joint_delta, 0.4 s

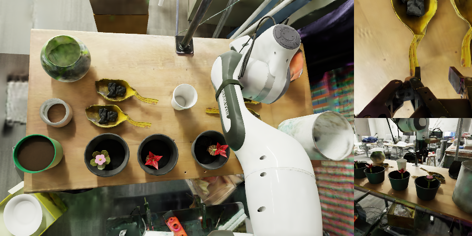R joints 4 34 -19 -84 8 119 -87, 698 -145 118, 0 -7 -100, -95 31 -2, 42. Camera 444 211 842, 16 -21 -97, -2 -98 21

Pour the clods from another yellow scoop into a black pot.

R465561522611532442479501
